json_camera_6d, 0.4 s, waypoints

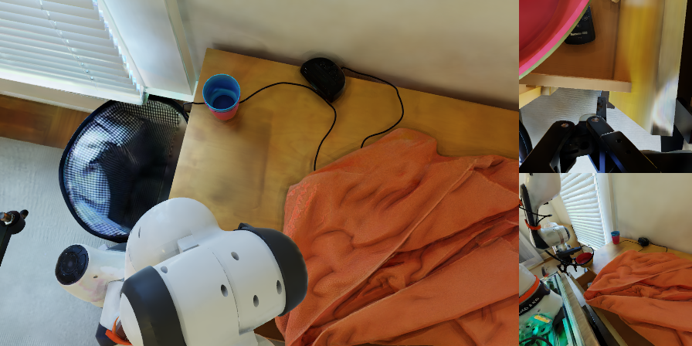R -219 285 1359, 26 39 88, -13 92 -37, 61. Camera 1338, 0 -23 -97
{"arm": {"position": [-0.219, 0.285, 1.359], "rotation": [0.956, 0.016, -0.294, -0.129, 0.920, -0.369], "gripper": 0.061}}

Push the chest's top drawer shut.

{"arm": {"position": [-0.226, 0.241, 1.375], "rotation": [0.889, -0.260, -0.376, 0.174, 0.953, -0.249], "gripper": 0.062}}
